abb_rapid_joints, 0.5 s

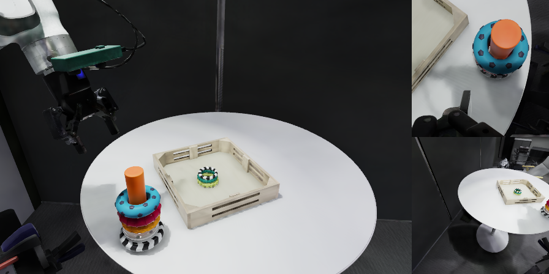R joints -6 -27 22 -159 -18 135 -82, 378 23 239, 15 -39 -91, -94 -33 -1, 88. Camera 187 -491 533, 61 63 -48, 72 -70 1
MoveAbsJ [-5.9,-26.5,22.4,-159.0,-18.4,134.8,-81.7], vmax, fine, tool0;
g_MoveTo 87.6;

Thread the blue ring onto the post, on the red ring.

MoveAbsJ [-5.1,-26.1,21.2,-159.0,-17.7,134.9,-82.5], vmax, fine, tool0;
